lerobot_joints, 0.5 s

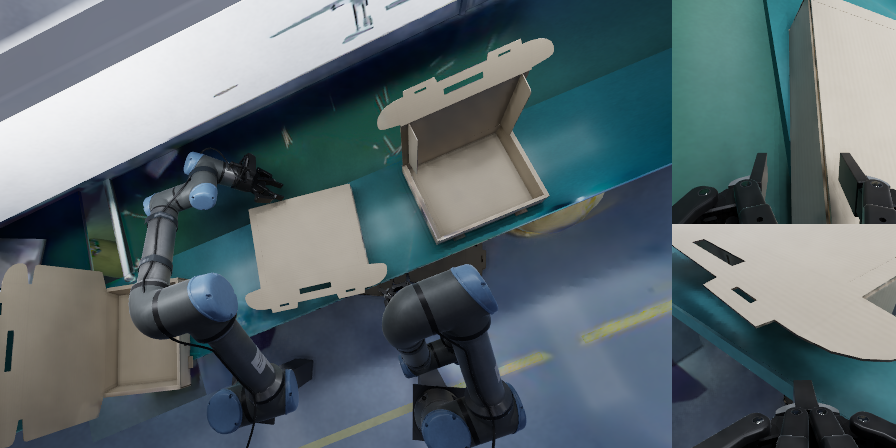R joints -67 -137 -153 75 125 -23, 368 -125 41, 39 79 -47, 90 -44 0, 0. L joints -70 -130 -76 -88 50 96, 695 236 91, -8 -71 -70, -91 -23 34, 51. Camera 306 -204 1323, 21 18 -96, 5 -98 -18
{"right_j1.pos": -66.5, "right_j2.pos": -137.2, "right_j3.pos": -153.4, "right_j4.pos": 75.4, "right_j5.pos": 125.2, "right_j6.pos": -23.2, "right_grip.pos": 0, "left_j1.pos": -69.9, "left_j2.pos": -129.6, "left_j3.pos": -76.5, "left_j4.pos": -88.1, "left_j5.pos": 50.1, "left_j6.pos": 95.8, "left_grip.pos": 58}

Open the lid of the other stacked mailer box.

{"right_j1.pos": -66.5, "right_j2.pos": -137.2, "right_j3.pos": -153.4, "right_j4.pos": 75.4, "right_j5.pos": 125.2, "right_j6.pos": -23.2, "right_grip.pos": 0, "left_j1.pos": -69.9, "left_j2.pos": -130.3, "left_j3.pos": -76.7, "left_j4.pos": -87.4, "left_j5.pos": 50.1, "left_j6.pos": 95.7, "left_grip.pos": 57}
